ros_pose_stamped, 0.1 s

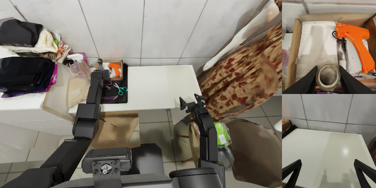R 401 -385 168, 95 18 -25, 19 -98 0, 99. L 663 170 89, 68 -1 -74, -2 -100 0, 39. Camera 108 -59 816, 45 -5 -89, -5 -100 2
right_pose: {position: {x: 0.4014, y: -0.3851, z: 0.1677}, orientation: {x: -0.787, y: -0.073, z: -0.610, w: 0.058}}
right_gripper: {position: 0.0990}
left_pose: {position: {x: 0.6633, y: 0.1702, z: 0.0886}, orientation: {x: 0.932, y: -0.011, z: 0.363, w: 0.003}}
left_gripper: {position: 0.0388}

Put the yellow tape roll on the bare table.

right_pose: {position: {x: 0.4015, y: -0.3851, z: 0.1676}, orientation: {x: -0.787, y: -0.074, z: -0.610, w: 0.058}}
left_pose: {position: {x: 0.6530, y: 0.1262, z: 0.1287}, orientation: {x: 0.916, y: -0.077, z: 0.391, w: 0.033}}
left_gripper: {position: 0.0323}
